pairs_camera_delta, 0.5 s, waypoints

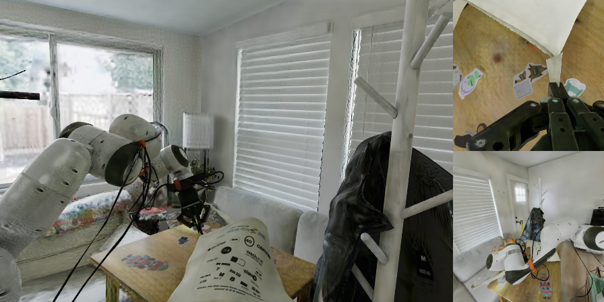R -90 281 1079, 35 78 -52, -93 34 -12, 3. Camera 506, 4 -99 -14

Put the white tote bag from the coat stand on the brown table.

position x=-4 y=+18 z=+20 rotation rx=-1.9 ry=-0.7 rz=+0.0 grip=-3
